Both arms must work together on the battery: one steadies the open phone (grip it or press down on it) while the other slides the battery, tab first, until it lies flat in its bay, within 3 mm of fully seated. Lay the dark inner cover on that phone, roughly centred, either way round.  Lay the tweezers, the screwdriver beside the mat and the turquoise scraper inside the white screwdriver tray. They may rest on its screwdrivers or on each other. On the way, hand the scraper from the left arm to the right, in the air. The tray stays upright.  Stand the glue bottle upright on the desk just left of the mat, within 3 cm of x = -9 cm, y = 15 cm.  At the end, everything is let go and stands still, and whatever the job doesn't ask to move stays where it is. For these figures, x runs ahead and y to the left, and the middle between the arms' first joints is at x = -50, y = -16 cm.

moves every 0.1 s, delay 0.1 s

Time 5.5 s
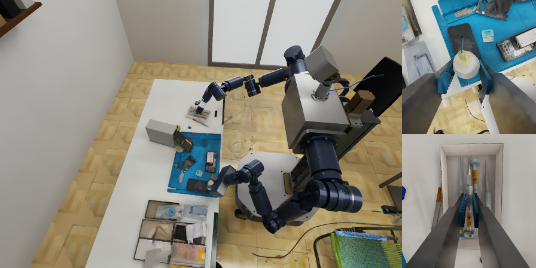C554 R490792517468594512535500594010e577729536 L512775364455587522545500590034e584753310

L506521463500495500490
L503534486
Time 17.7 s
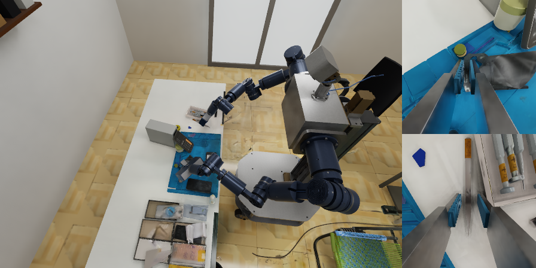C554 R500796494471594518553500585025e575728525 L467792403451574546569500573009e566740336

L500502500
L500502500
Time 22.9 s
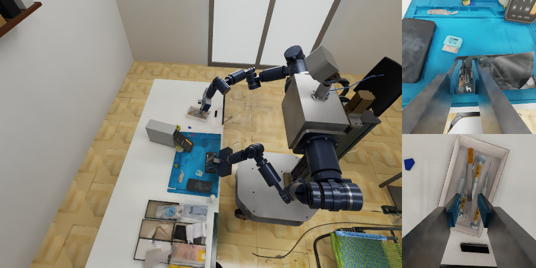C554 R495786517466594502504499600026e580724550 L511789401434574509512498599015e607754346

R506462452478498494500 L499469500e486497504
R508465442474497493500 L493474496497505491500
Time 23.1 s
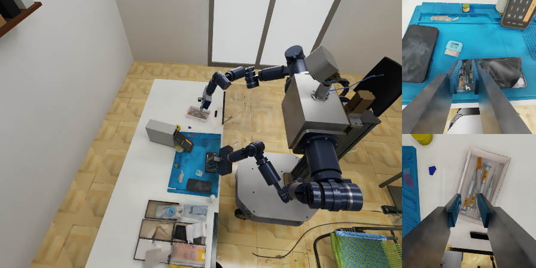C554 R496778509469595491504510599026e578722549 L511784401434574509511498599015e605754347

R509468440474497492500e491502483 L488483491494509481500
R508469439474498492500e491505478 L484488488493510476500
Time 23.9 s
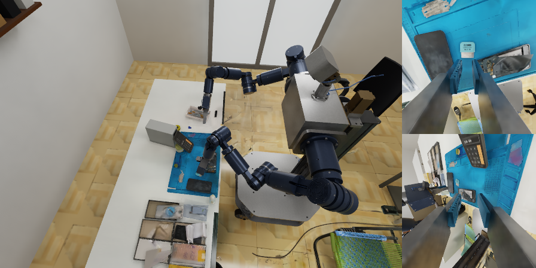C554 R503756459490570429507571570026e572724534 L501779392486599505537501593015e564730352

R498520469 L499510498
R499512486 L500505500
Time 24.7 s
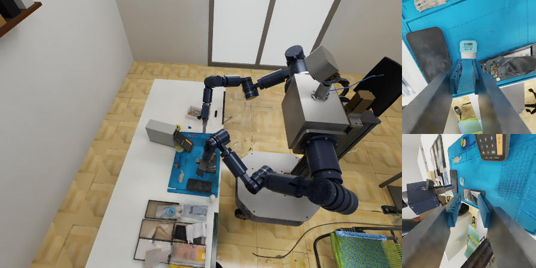C554 R502762448491567426507574567026e573727526 L501783392487599504537501593015e562730349

L477520512500500500535
L481523509500500500519
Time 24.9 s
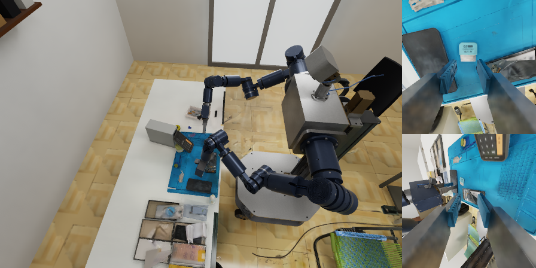C554 R502762448491567426507574567026e573727526 L498787393487599504537501593041e560729349

L489523505e490493494
L496519502e493498491
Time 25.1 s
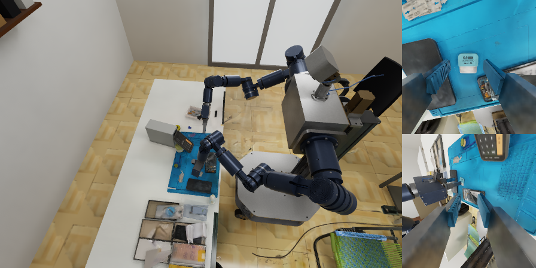C554 R502762448491567426507574567026e573727526 L494791395487599504537501593051e558726349

L498512499
L500507500
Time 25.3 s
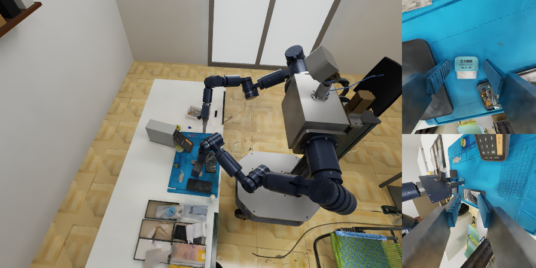C554 R502762448491567426507574567026e573727526 L494795396487599504537501593051e557725348

L500505500
L500502500
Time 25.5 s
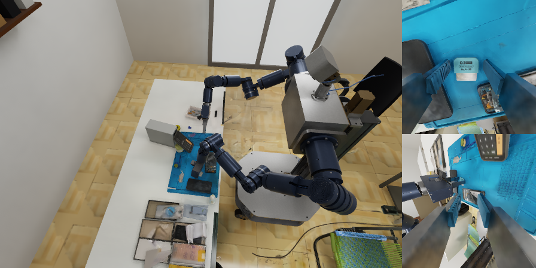C554 R502762448491567426507574567026e573727526 L493796396487599504537501593051e557725348

Le497500495
Le497500495
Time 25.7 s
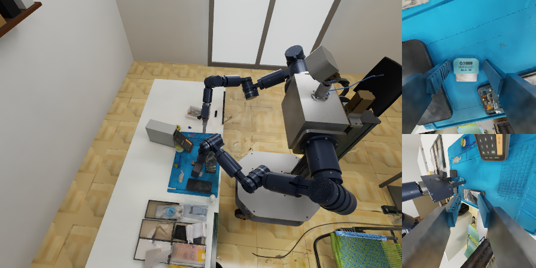C554 R502762448491567426507574567026e573727526 L494796396487599504537501593051e556725348

hold
hold
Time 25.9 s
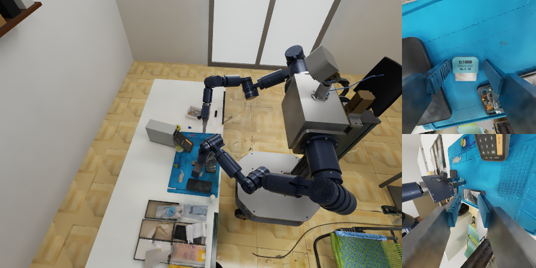C554 R502762448491567426507574567026e573727526 L494797396487599504537501593051e556725347

hold
hold
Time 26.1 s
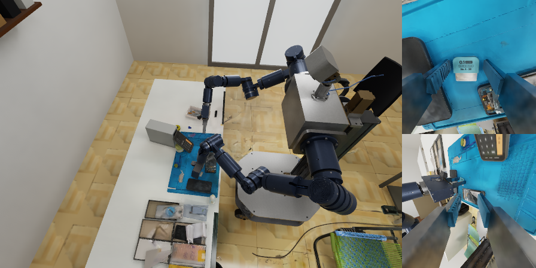C554 R502762448491567426507574567026e573727526 L494797395487599504537501593051e556725347

L500500500500500500472
L500500500500500500472
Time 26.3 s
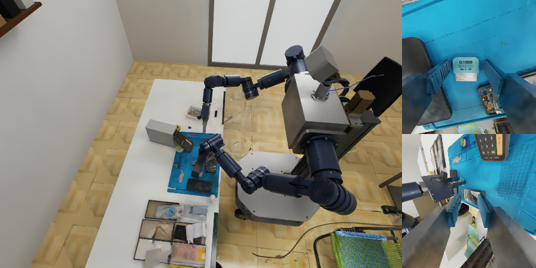C554 R502762448491567426507574567026e573727526 L494797395487599504537501593044e556725347

L500500500500500500485
L500500500500500500486
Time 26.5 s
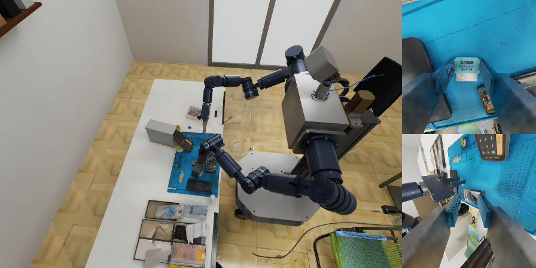C554 R502762448491567426507574567026e573727526 L494797396487599504537501593038e556725347

L500483500500500500486
L501467500
L502464510505508503490
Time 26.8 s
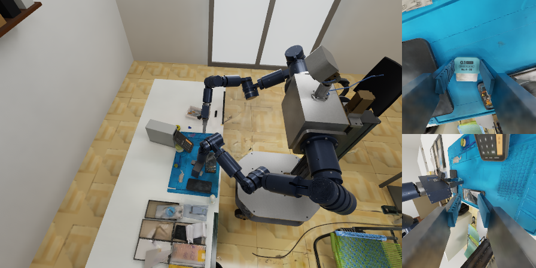C554 R502762448491567426507574567026e573727526 L494792395487599504537501593038e556725347

L503466520509516506490e496507482
L506478526513523507490e499513475
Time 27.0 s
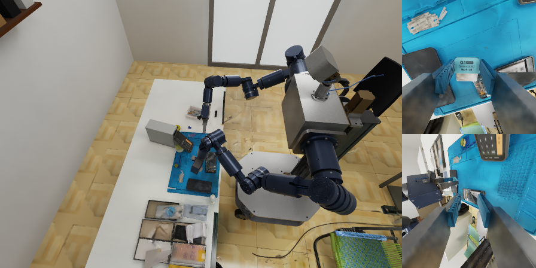C554 R502762448491567426507574567026e573727526 L494784399484598511545498589038e555725345

L507487530516529509490
L507491532516529509490
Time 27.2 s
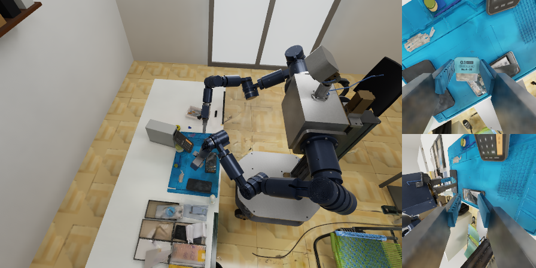C554 R502762448491567426507574567026e573727526 L495779405482595524562492578038e555728340

L507491533516529509490
L507489533517529509490
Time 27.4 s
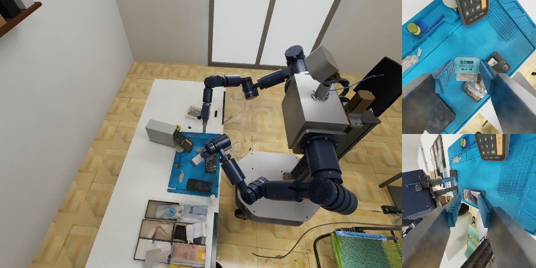C554 R502762448491567426507574567026e573727526 L497778412482590539579489561038e556731336

L507489533517529509490
L508489533516529509490
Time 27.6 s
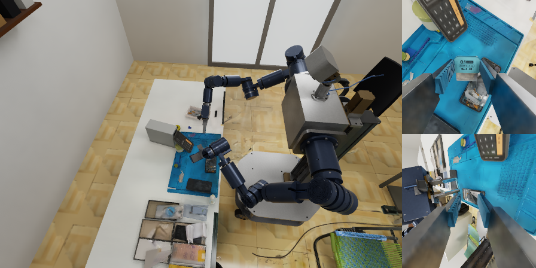C554 R502762448491567426507574567026e573727526 L499775419487584553591489539038e556732333

L508490533516529508490
L507489532516527507490
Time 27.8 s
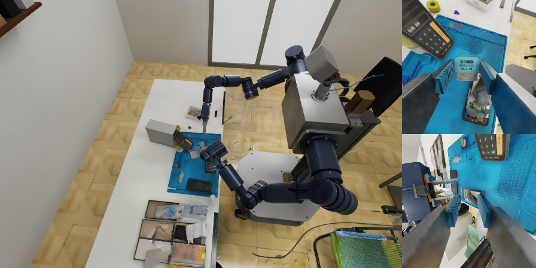C554 R502762448491567426507574567026e573727526 L500774426495576565598493516038e555730332

L506488531515524507490
L505487530508513504490
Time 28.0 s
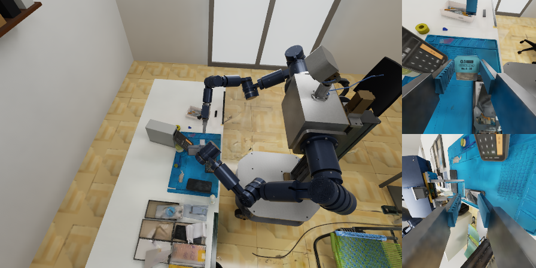C554 R502762448491567426507574567026e573727526 L502772433505568573600498495038e552726334

L504488528
L502493517
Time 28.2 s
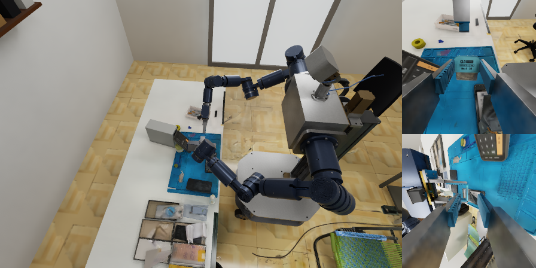C554 R502762448491567426507574567026e573727526 L503769439509565576599500488038e550722338

L500499505
hold
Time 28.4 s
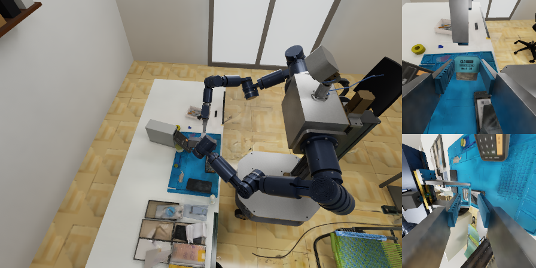C554 R502762448491567426507574567026e573727526 L503768442509565576599500488038e550721340

hold
hold
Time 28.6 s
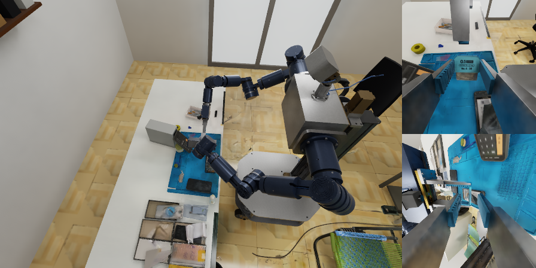C554 R502762448491567426507574567026e573727526 L503768442509565576599500488038e550721340

hold
R502505493500501501500
R503511487
R501513485
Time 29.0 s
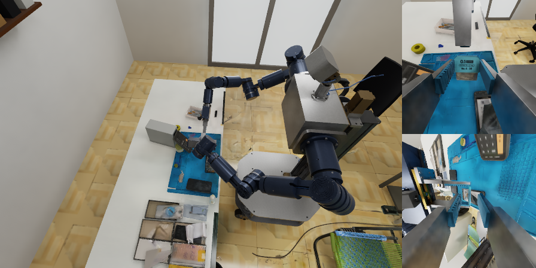C554 R503764446491567426507574567026e573728525 L503768442509565576599500488038e550721340

R499512486
R499507492
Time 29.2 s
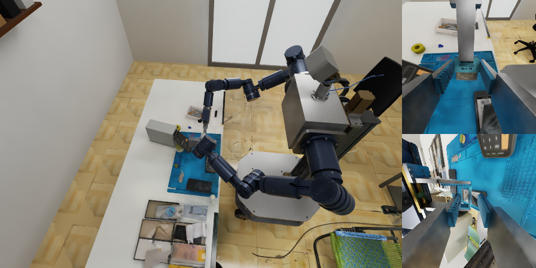C554 R503766443490567426507574567026e574729523 L503768442509565576599500488038e550721340

R500502498
hold
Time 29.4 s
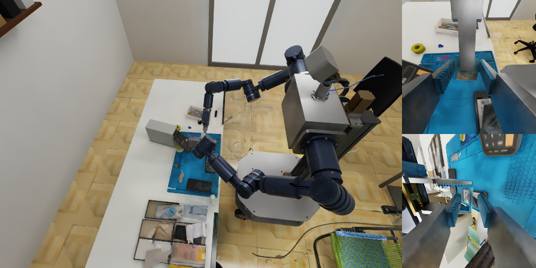C554 R503767441491567426507574567026e574729522 L503768442509565576599500488038e550721340

hold
R500501500500501500474
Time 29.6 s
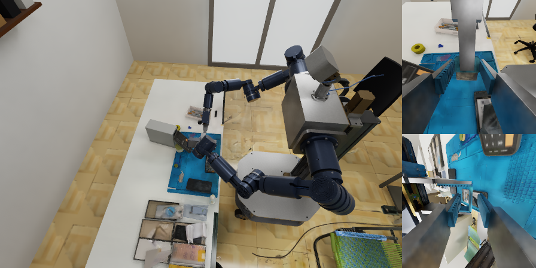C554 R503767441491567426507574567026e574729522 L503768442509565576599500488038e550721340

R500501501500501500474
R500501501500500500491
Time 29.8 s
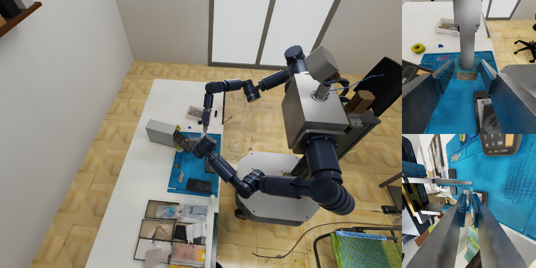C554 R503768442490567427507574567006e574729522 L503768442509565576599500488038e550721340

hold
hold
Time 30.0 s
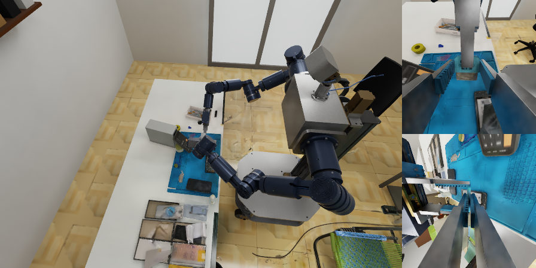C554 R503768442490567427508574567003e574729522 L503768442509565576599500488038e550721340

hold
hold
L500500500500500500517
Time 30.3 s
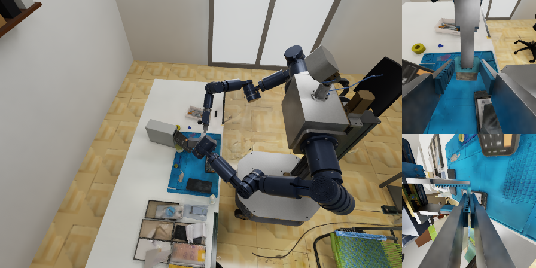C554 R503768442490567426508574567003e574729522 L503768442509565576599500488038e550721340

L500499500500499500517
L499491489500499500507
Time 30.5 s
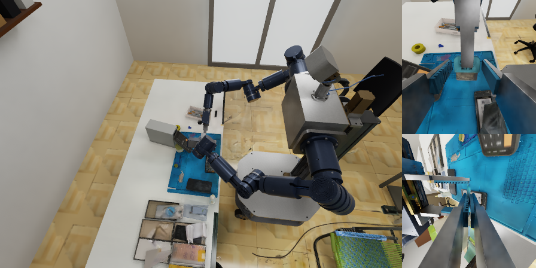C554 R503768442490567426508574567003e574729522 L503768442509565576599500488050e550721340

L498484478
R501491513 L500483462493498500500
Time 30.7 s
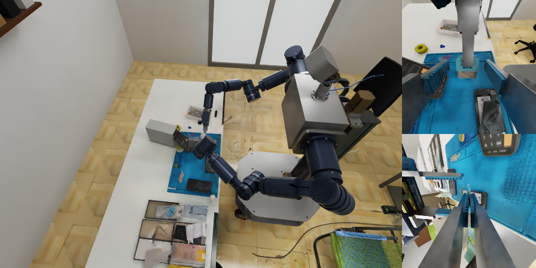C554 R503768442490567426508574567003e574729522 L502765439508565576599501489054e550722337

R502482527 L503484451486495500500
R497490540500516500498 L504487448483495502500
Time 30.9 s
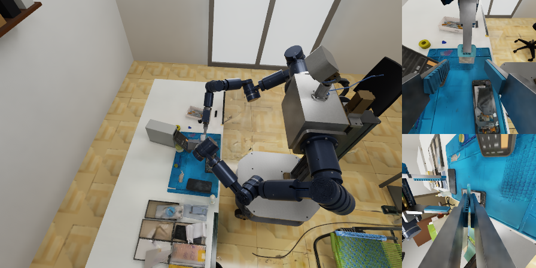C554 R503766445490567426507574567003e575730525 L503761430507570572600499491054e549723332

R491500547500531499498 L505490449483495502500
R490511552501535499498 L504493460486496501500
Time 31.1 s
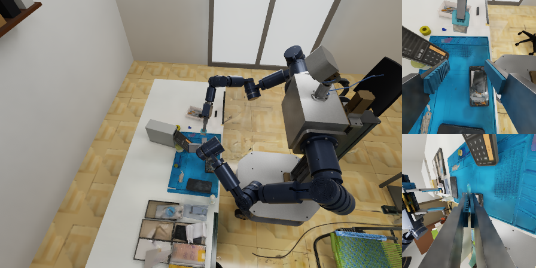C554 R502763454479567429519574564003e580733530 L505759420504578562600499495054e548723327

R489511551501535500498 L503495472490497501500
R490512552501534500498 L502497486495498501500
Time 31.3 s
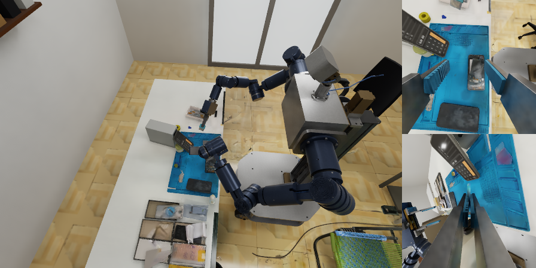C554 R499765465461568437536574557003e589740535 L505758412502584555600499498054e547722324

R490512552501534500498 L500499496
R489512551501535499498
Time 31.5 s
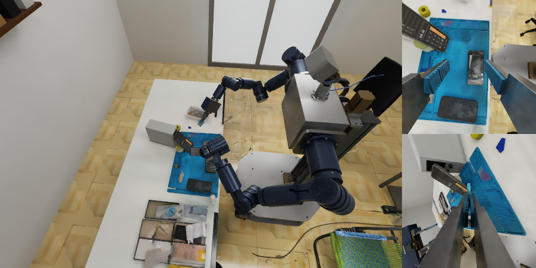C554 R497768476447568450550573546003e596745536 L506757410501585553600499499054e546721323

R489512551501535499498
R490511551501535500498
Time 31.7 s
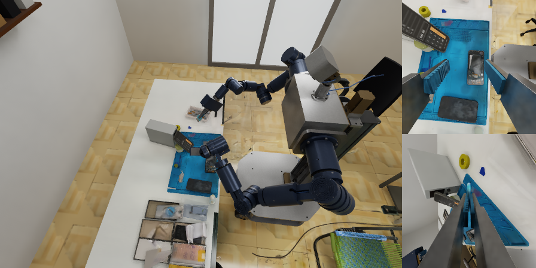C554 R494770487436568466561573531003e602748534 L506757410501585553600499499054e546721323

R491511551501535500498
R490511549501534499498
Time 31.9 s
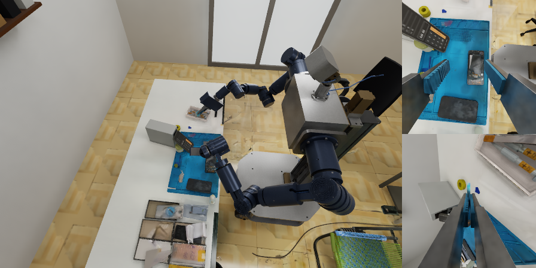C554 R491772498429568484567573514003e605751529 L506757410501585553600499499054e546721323

R490512548501534499498
R491518541501524500498
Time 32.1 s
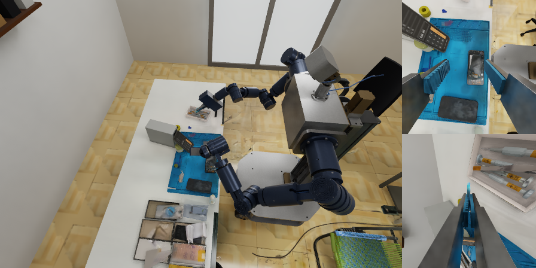C554 R489775509428569503569572496003e605752523 L506757410501585553600500499054e546721323

R491524534501514500498
R493526525500506500498
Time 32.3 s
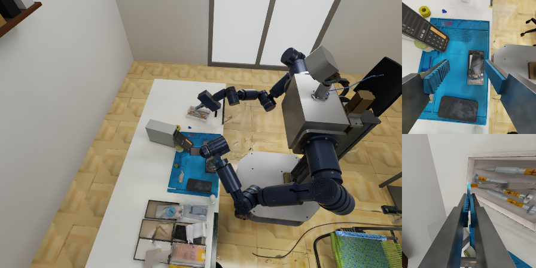C554 R487779517430569515568572486003e604752521 L506757410501585553600500499054e546721323

R494524517
R497516509
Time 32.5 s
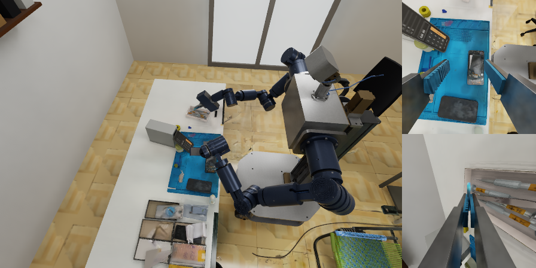C554 R485784521430569517567572484003e605752522 L506757410501585553600500499054e546721323

R500509503
R501504501
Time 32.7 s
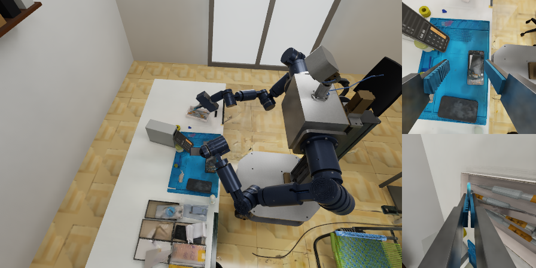C554 R485787523430569517567572485003e605752523 L506757410501585553600500499054e546721323

R500501500
hold
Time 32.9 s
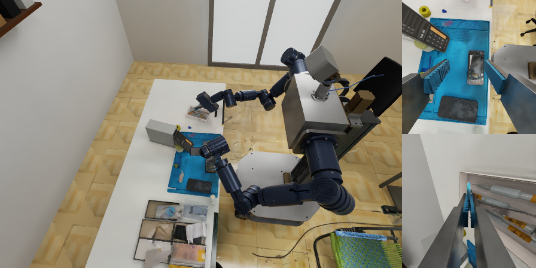C554 R485788523430569517567572484003e605752523 L506757410501585553600500499054e546721323

hold
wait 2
R500500500500500500514
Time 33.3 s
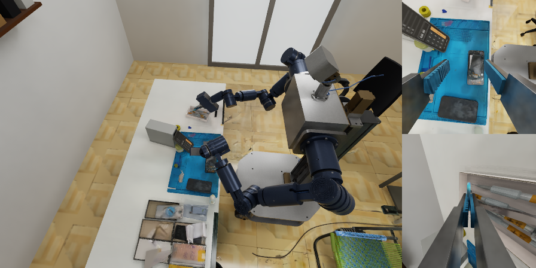C554 R485788523430569517567572484003e605752523 L506757410501585553600500499054e546721323

R500500500500500500513
R507494498
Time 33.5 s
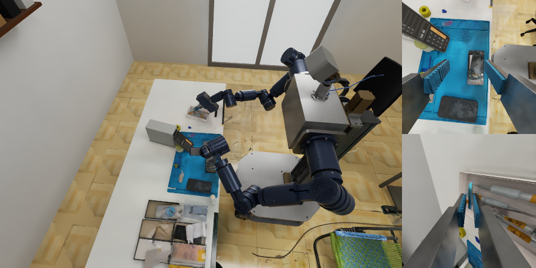C554 R485788523430569517567572484013e606752523 L506757410501585553600500499054e546721323

R513487496
R519475494499500498500
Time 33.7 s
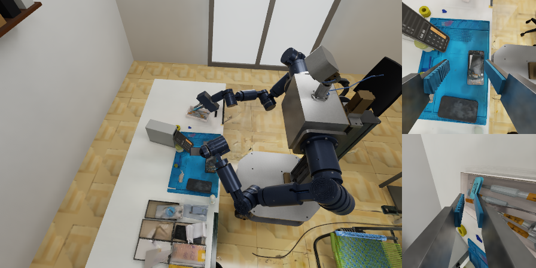C554 R486786523430569517567572484016e606752523 L506757410501585553600500499054e546721323

R522464491499499497500
R517465486498493485500
